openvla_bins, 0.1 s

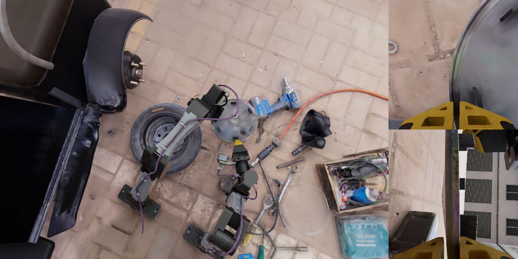R 185 58 1160, -15 -94 32, -5 -31 -95, 7. L 90 -90 1183, 31 -7 95, 79 57 -22, 0. Camera 1295, -1 -21 -98

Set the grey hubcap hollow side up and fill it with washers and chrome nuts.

128 128 128 128 128 128 0 128 128 128 128 128 128 0
